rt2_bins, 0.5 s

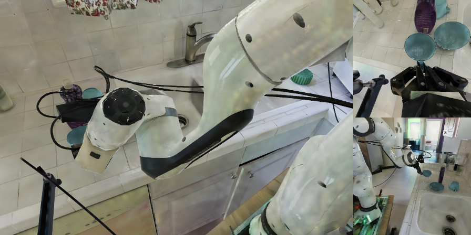R 443 351 117, 53 19 -83, 1 -97 -22, 10. Camera -20 378 659, 58 -41 -71, -58 -81 0

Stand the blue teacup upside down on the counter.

0 144 138 143 170 173 91 255
